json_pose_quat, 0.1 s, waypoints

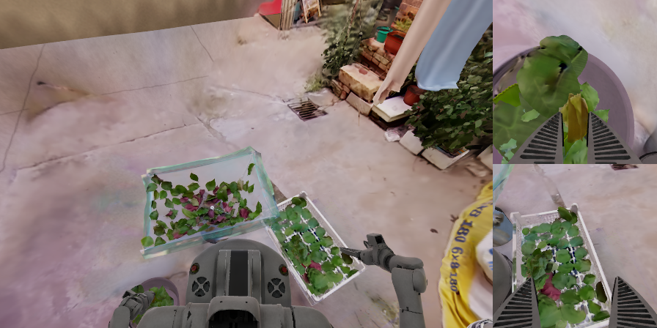R 344 -560 584, 56 14 -82, 24 -97 0, 119. L 186 502 186, 27 8 -96, 88 -44 20, 39. Camera -68 -20 1695, 64 -1 -77, 0 -100 1
{"right": {"position": [0.344, -0.560, 0.584], "rotation": [0.039, -0.946, -0.117, -0.299], "gripper": 0.119}, "left": {"position": [0.186, 0.502, 0.186], "rotation": [0.037, 0.837, 0.529, 0.135], "gripper": 0.039}}

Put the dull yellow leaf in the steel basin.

{"right": {"position": [0.344, -0.561, 0.584], "rotation": [0.039, -0.945, -0.116, -0.303]}, "left": {"position": [0.190, 0.505, 0.182], "rotation": [0.036, 0.838, 0.526, 0.140], "gripper": 0.036}}
